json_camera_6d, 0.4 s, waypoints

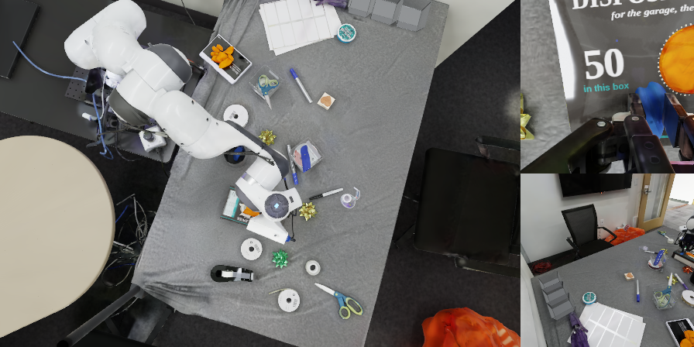R 46 128 1237, 0 12 99, -92 -39 5, 21. Camera 1312, 0 -12 -99
{"arm": {"position": [0.046, 0.128, 1.237], "rotation": [-0.395, 0.912, -0.110, -0.919, -0.392, 0.051], "gripper": 0.021}}

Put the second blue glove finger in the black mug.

{"arm": {"position": [0.035, 0.105, 1.184], "rotation": [-0.393, 0.914, -0.105, -0.920, -0.390, 0.045], "gripper": 0.000}}
